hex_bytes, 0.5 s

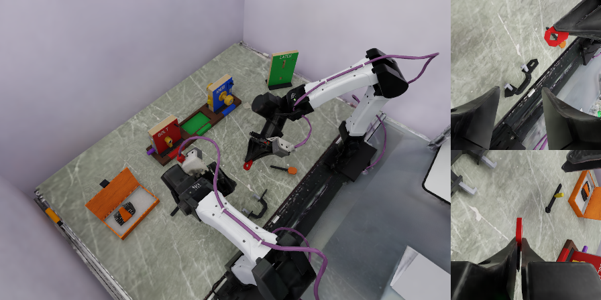R 85 808 478, -42 53 -73, -78 -63 -1, 6. L 1 785 372, 34 63 70, 75 -63 21, 55. Camera 939, 0 84 54, 100 0 0

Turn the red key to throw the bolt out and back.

8118047FA7FC8087F6FFF7FD7F28018117F97F0624
